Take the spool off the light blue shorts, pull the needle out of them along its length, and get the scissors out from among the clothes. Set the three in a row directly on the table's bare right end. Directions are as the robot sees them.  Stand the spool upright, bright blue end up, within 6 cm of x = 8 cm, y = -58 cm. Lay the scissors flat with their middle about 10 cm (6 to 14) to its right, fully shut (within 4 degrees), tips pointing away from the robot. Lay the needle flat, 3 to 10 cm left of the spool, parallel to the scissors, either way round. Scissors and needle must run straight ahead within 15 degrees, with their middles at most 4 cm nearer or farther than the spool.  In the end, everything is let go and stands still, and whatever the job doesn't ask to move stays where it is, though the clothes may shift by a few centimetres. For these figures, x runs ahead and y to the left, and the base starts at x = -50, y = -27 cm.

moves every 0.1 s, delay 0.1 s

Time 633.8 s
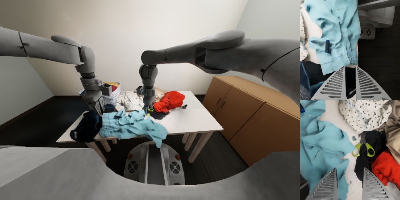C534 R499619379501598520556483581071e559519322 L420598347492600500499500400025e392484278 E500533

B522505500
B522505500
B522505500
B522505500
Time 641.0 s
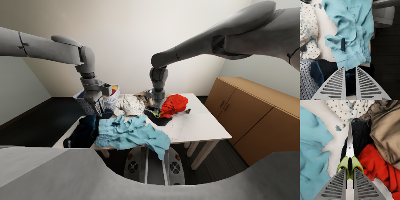C534 R517619378507598516556483581019e571503326 L420596354492600500499500400025e392481284 E500533

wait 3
R510500492500501500490
R520499483500503500490
R526497479500503501490
R527495479500503501490
R527496479500504501490e530484489
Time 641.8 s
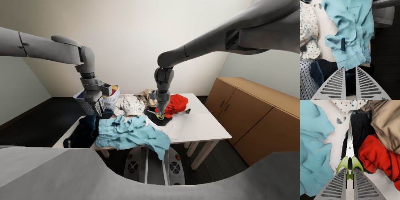C534 R525618371507599516558483580019e580500324 L420596354492600500499500400025e392481284 E500533

R526496479500503501490
R526495480500503501490
R527495479500504501490
R528496480500504501490
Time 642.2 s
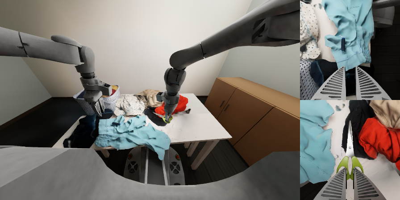C534 R536617362507599515562484577019e592495319 L420596354492600500499500400025e392481284 E500533

R529497482500504501490
R530498484500505502490
R530498485500506502490
R532499489501506501490
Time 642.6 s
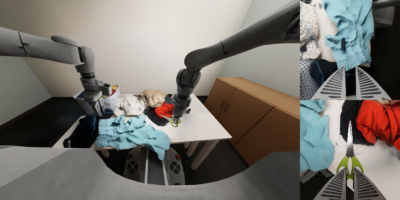C534 R548617353506599514567486573019e605494311 L420596354492600500499500400025e392481284 E500533

R532500491501506501490e533512476
R532501493501506502490e533516474
R535503491500506502490
R536503493499507502490
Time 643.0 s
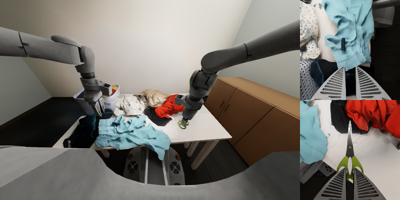C534 R561617349505599515574486566019e617497301 L420596354492600500499500400025e392481284 E500533

R535502495499508502490
R536503498500508501490
R536504500500508501490
R536505500500508502490
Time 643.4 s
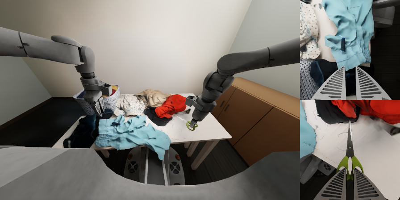C534 R575619348504599514581488558018e626503290 L420596354492600500499500400025e392481284 E500533

R537505500500509502490
R536506500499510502490
R536507501499510502490
R536509500499510502490
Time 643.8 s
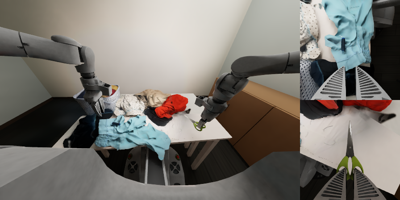C534 R590621348503599513588491547018e631509280 L420596354492600500499500400025e392481284 E500533

R536510499499511502490e506507480
R536511498499513503490e505504482
R534506507502514503490
R532509507502515503490
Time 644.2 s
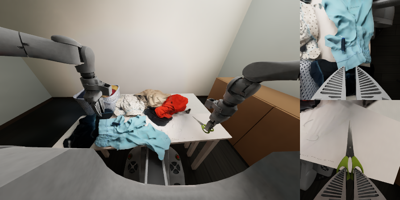C534 R604626347502599511595495531018e634514273 L420596354492600500499500400025e392481284 E500533

R532515503500517503490
R531519503500517503490
R528521501499515503490
R516515499499509502490
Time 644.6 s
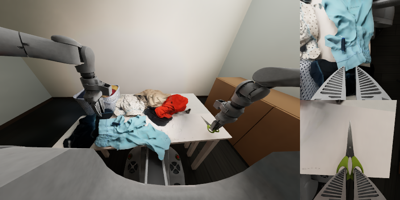C534 R617631349500599513600499509018e635519269 L420596354492600500499500400025e392481284 E500533

R511515501499505501490
R509517503499503501490
R510517503500502500490
R509513504500502500490
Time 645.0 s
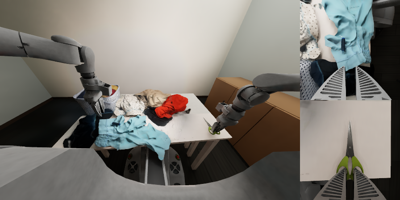C534 R621637350499599512600501501018e634519270 L420596354492600500499500400025e392481284 E500533

R506511504
R504509504
R503507503
R504506503
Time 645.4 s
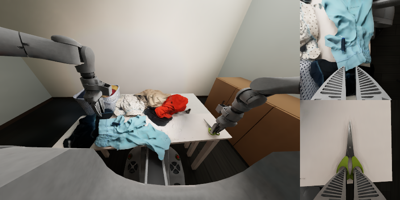C534 R623641351498599512600502499018e634519272 L420596354492600500499500400025e392481284 E500533

R504506503
R503506503
R503505503
R502503502
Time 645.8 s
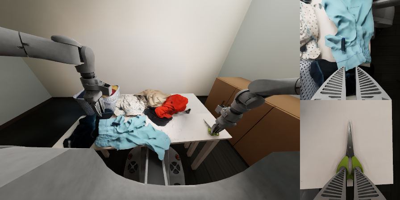C534 R623644352498599512600502499018e634519273 L420596354492600500499500400025e392481284 E500533

R501501502
R501500502
R501500502
hold
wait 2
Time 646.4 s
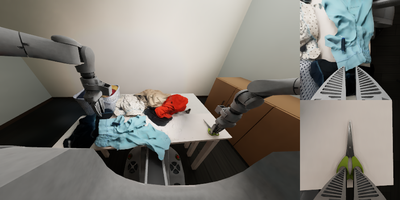C534 R624644352498599512600502499018e634519274 L420596354492600500499500400025e392481284 E500533

hold
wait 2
R500500500500500500515
R500500500500500500515
R500500500500500500511
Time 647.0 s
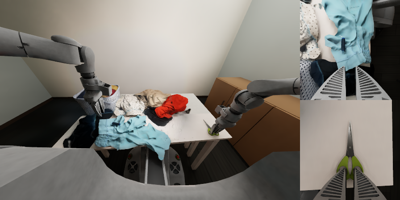C534 R624644352499599512600501500025e634519274 L420596354492600500499500400025e392481284 E500533

hold
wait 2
R500490499
R500480498
R492470496
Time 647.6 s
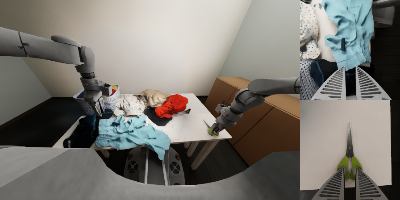C534 R624642353499599512600501500031e634519273 L420596354492600500499500400025e392481284 E500533

R484465495
R476469496
R472475497501499501500
R469484496502497501500
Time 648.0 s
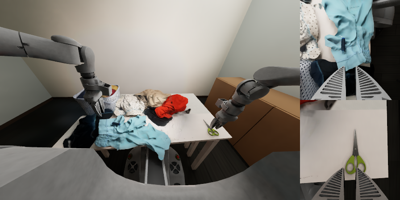C534 R617629353499599513600501499031e634517271 L420596354492600500499500400025e392481284 E500533

R465489495502497501500
R463493496503497501500
R464495497504497501500
R463495497503497502500
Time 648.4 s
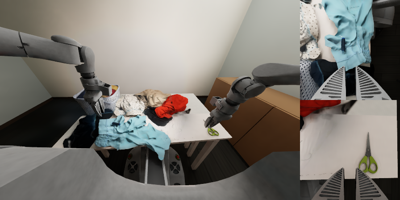C534 R604625352498599517600501504031e635518268 L420596354492600500499500400025e392481284 E500533

R463495497503497502500
R464497496503497501500
R463498495503497501500
R464499494502497501500
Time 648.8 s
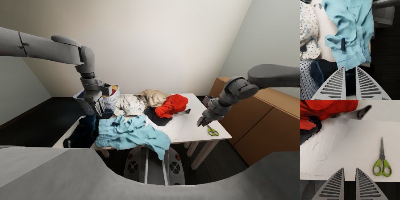C534 R589622352496597522600503508031e635518268 L420596354492600500499500400025e392481284 E500533

R464499494502497501500
R464499496503497501500
R464500495503497501500
R464501494502497500500e495482518
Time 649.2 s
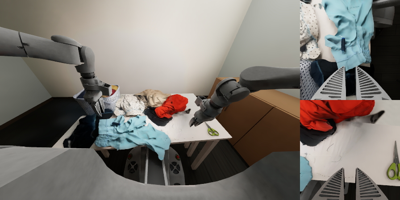C534 R575621351493596527599503512031e634515272 L420596354492600500499500400025e392481284 E500533

R464501493502497500500e494480521
R466501494503496500500
R465501494502496501500
R465502494502497501500
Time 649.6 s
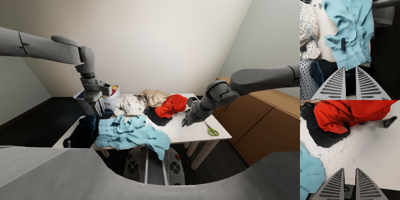C534 R560621351491594532598504517031e632509280 L420596354492600500499500400025e392481284 E500533

R466504492502497500500
R466504491502497500500e484487530
R466504491502497500500e481486531
R465502494503496500500
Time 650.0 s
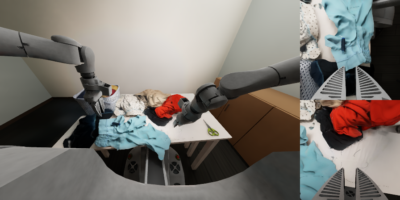C534 R545620350489593536598504521031e627506290 L420596354492600500499500400025e392481284 E500533

R465503493502496500500
R466505491502497500500
R467506491502497500500e470491532
R467505491502497500500e466488531
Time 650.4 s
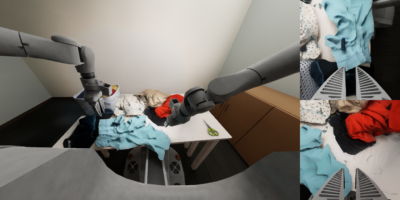C534 R531620350486590540597503526031e618504302 L420596354492600500499500400025e392481284 E500533

R467503494502496500500
R466503494502496500500
R468504494502497500500e461496526
R467505493502497500500e457494524
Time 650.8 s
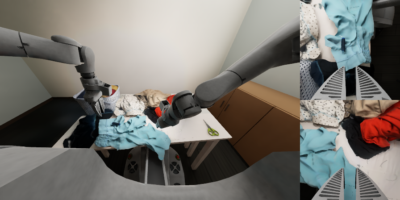C534 R516620349483589543595503530031e605502314 L420596354492600500499500400025e392481284 E500533

R466503496503497499500
R467505495503497499500
R468508494502498500500
R467508494501498500500e456499513
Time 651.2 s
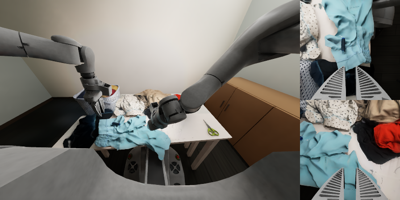C534 R502620348481586547594502534031e589502322 L420596354492600500499500400025e392481284 E500533

R468509495501498500500e453495510
R480504499
R484505498
R482507497e470497502
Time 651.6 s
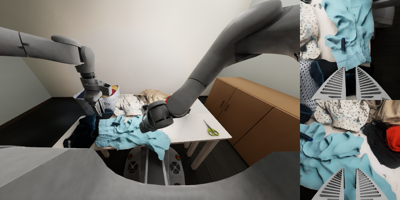C534 R490623347479585548593502536031e575502326 L420596354492600500499500400025e392481284 E500533

R483508497e468493501
R488503500
R491503500
R492504500e481494498
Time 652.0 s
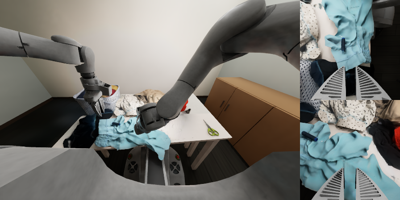C534 R484625346479585548593502537031e566502326 L420596354492600500499500400025e392481284 E500533

R494505499e481492498
R496502502
R498503502
R497503501
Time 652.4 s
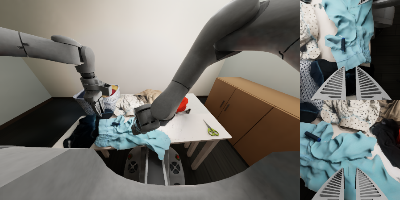C534 R480626346479585548593502537031e561501326 L420596354492600500499500400025e392481284 E500533

R496504499
R497504498
R500503498e493498499
R502503499e495497499
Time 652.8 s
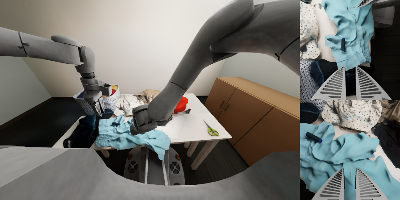C534 R478627346479585548593502536031e559501326 L420596354492600500499500400025e392481284 E500533

R502501502
R504501502
R505501502
R505501502
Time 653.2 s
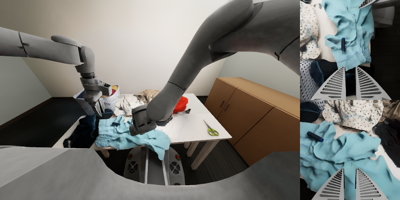C534 R478627346479585548593502537031e558501326 L420596354492600500499500400025e392481284 E500533

R503501501
R502501500
hold
hold
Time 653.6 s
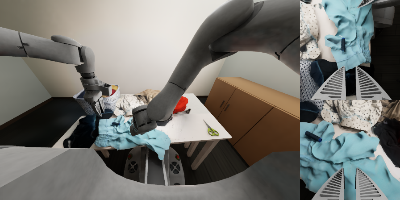C534 R478627346480585548593502536031e558501326 L420596354492600500499500400025e392481284 E500533

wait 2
R499506503501500500492
R497512507501500500492
R495509504500499500489
R496508503499499500494
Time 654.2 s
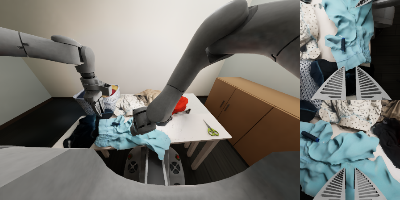C534 R478629348480585549593501536021e557502326 L420596354492600500499500400025e392481284 E500533

R497510503
R497511502
R497507500
R497506499
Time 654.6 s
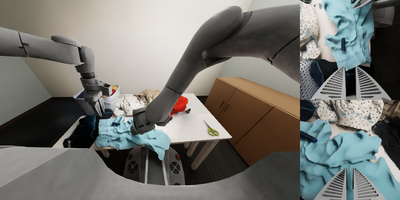C534 R478632350480585548593501536016e556504326 L420596354492600500499500400025e392481284 E500533

R498507500
R498508501
R497508501
R497507501
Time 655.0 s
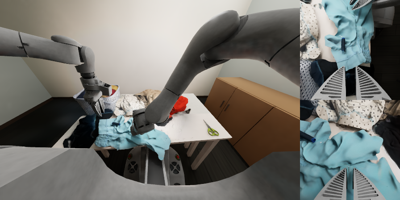C534 R477634351480585548593501536016e556506326 L420596354492600500499500400025e392481284 E500533

R498505499
R498503498e503507501
R498502497e503506501
R499501497
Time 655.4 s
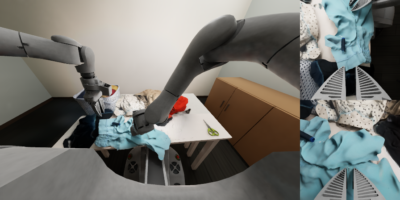C534 R477636352480585548593501536016e556507327 L420596354492600500499500400025e392481284 E500533

R497500498
R497500498
R497500498
hold
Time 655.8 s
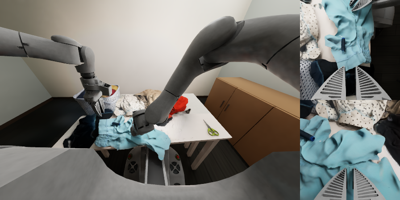C534 R477636351480585548593501536016e556508327 L420596354492600500499500400025e392481284 E500533

hold
hold
R500500500500500500495
R500500500500500500495
R500500500500500500494
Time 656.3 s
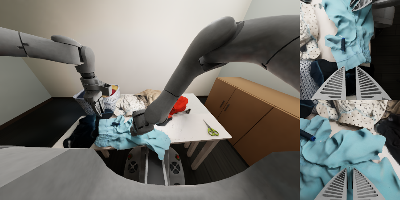C534 R477636351480585548593501536012e556508327 L420596354492600500499500400025e392481284 E500533

R500500500500500500495
R499499502500500500495
R498498504
R498497505
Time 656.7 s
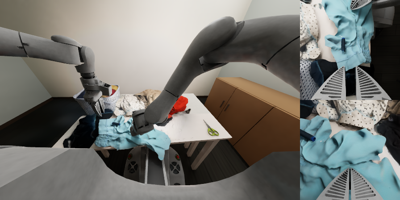C534 R476636351480585548593501537000e556508327 L420596354492600500499500400025e392481284 E500533

R498497506
R499497506
R499497505
R500494502
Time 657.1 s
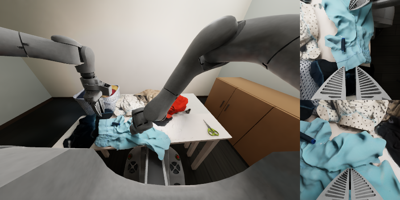C534 R476635353480585548593501537000e557508327 L420596354492600500499500400025e392481284 E500533

R501491500
R502481499
R503473499
R504469501
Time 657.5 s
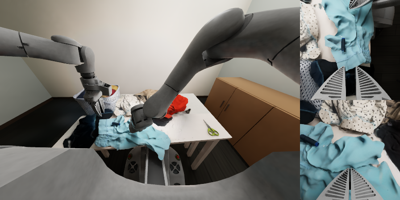C534 R475629353479586548593502537000e558504326 L420596354492600500499500400025e392481284 E500533

R504469501
R503481501
R503494502
R502499500
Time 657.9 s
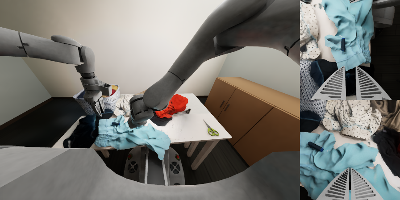C534 R475620353479585548593502537000e561498325 L420596354492600500499500400025e392481284 E500533

hold
hold
R502500500
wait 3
R513501502499501500500
R526501504498502499500
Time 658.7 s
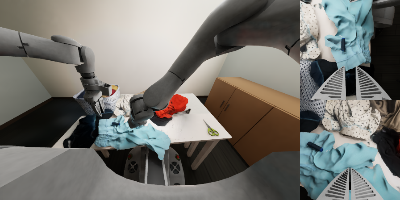C534 R477620352480586548593502536000e562497325 L420596354492600500499500400025e392481284 E500533

R534500506498503499500
R534499506498504500500 Le509485501
R534499507497504500500 Le512481501
R534499507497503500500e534498495 L500494505
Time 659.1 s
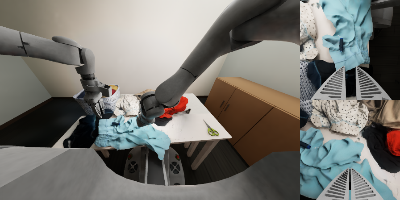C534 R490621354483588545595502532000e571494324 L420596353492600499499499400025e394479284 E500533

R535500508498503499500e534500494
R536501507498504499500 L500501499
R535500506498504500500 L499502499e511484502
R534499507497503500500 L500502499e512483502
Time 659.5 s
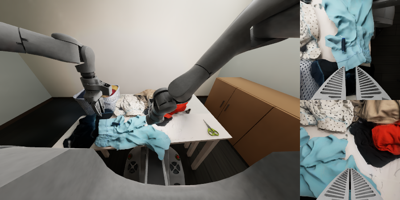C534 R504621355486589542596502527000e584493321 L420596353492600499499499400025e395477284 E500533

R534499507497503500500 L503500506501500503500
R534499508498504500500 L507510502500500505500
R534500507498504499500 L508517499499500507500
R534500507498503499500e528502486 L509519499499500507500
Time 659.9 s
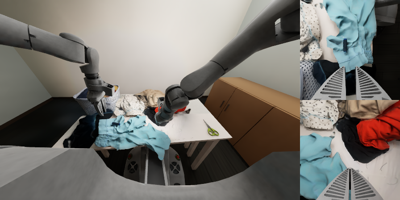C534 R518621357489591539597502522000e595490316 L422597356488599501498501400025e401473289 E500533

R533500508498503500500e530504484 L509520499498500508500e531492530
R536502507497504500500 L509520498498499508500e534494531
R534502508498504500500 L507518501499500509500
R534501509498504500500 L506518500499500509500
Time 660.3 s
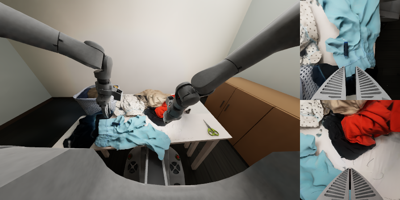C534 R532622359491593535598502518000e605490309 L428602357478598502497501400025e411471299 E500533

R534502508498504499500 L506519499499499509500
R534502509498504499500 L506519499499499509500
R534503508498503500500e522509484 L506519499499500509500
R535504508498503500500e523513483 L506519500499500509500
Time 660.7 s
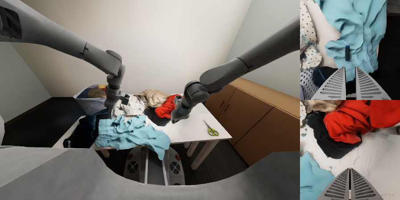C534 R546624361494594532599502513000e612490303 L432608359468595502497501400025e422475310 E500533

R536507506497505499500 L505519500499500509500
R535507507497504499500 L505518500499500509500
R534509507497504499500e515514488 L506518500499500509500e546511519
R534510507498504499500e517519487 L506517501499500509500e550511516
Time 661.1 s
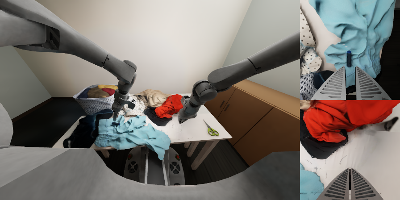C534 R560626363497596529600501507000e618494298 L437614360458591502497501400025e434480318 E500533

R534513505497504500500 L504513504500501509500
R535513504496504500500 L503513502500501509500
R533516504497503499500 L500508500500500505500
R529519503498503499500e511524493 L497503498e520497499
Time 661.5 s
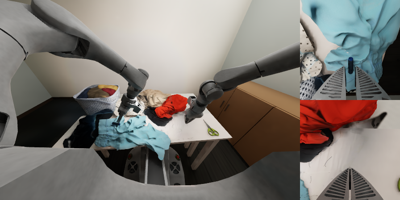C534 R573630365498597525600501502000e623499294 L441619361450587502496500400025e448485323 E500533

R519515500e511525492 L494500499e519492496
R515516497 L496498505
R513516499 L495498504
R511516499 L494499501
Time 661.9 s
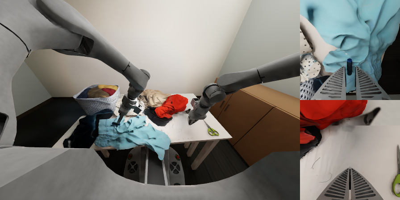C534 R581636366499597524600501500000e626506292 L441620361450587502496500400025e452484322 E500533

R510514498499501499500e503515498 L496499501e517493496
R508512499e503516498 Le519492495
R507512497 L502498505
R506510498
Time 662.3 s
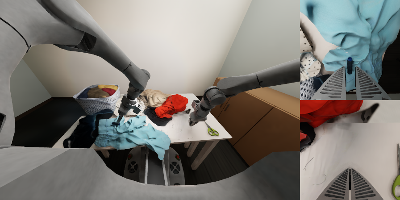C534 R584640366500597523600500499000e627510291 L440620361449586502496500400025e456482321 E500533

R504507500
R504507501 Le515495496
R504508501 Le517495495
R503507501e502509498 L503498504
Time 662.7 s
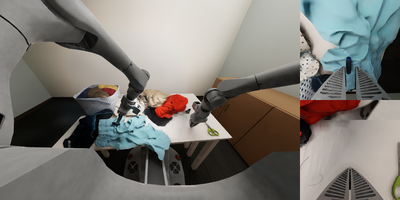C534 R585643366500597523600500499000e627511291 L439620360449586502497500400025e458481320 E500533

R502504501e502508498
R503504498
R502502499
R502502500
